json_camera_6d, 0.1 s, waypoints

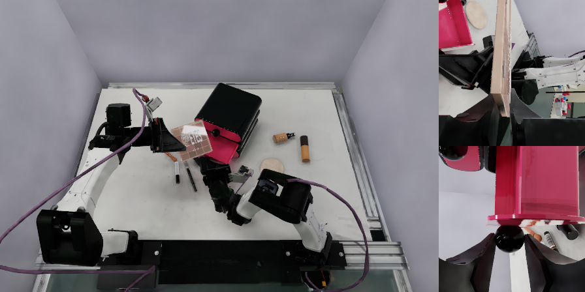R -53 59 981, -17 -79 58, 17 56 81, 31. L -116 0 818, 93 -7 36, 36 -5 -93, 12. Camera 965, 0 -51 -86
{"right": {"position": [-0.053, 0.059, 0.981], "rotation": [0.971, -0.237, -0.036, 0.167, 0.560, 0.811], "gripper": 0.031}, "left": {"position": [-0.116, 0.000, 0.818], "rotation": [-0.083, -0.996, 0.024, 0.357, -0.052, -0.933], "gripper": 0.012}}

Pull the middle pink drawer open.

{"right": {"position": [-0.061, 0.075, 0.970], "rotation": [0.964, -0.268, -0.004, 0.163, 0.574, 0.802], "gripper": 0.028}, "left": {"position": [-0.116, 0.000, 0.818], "rotation": [-0.090, -0.996, 0.026, 0.360, -0.057, -0.931], "gripper": 0.000}}
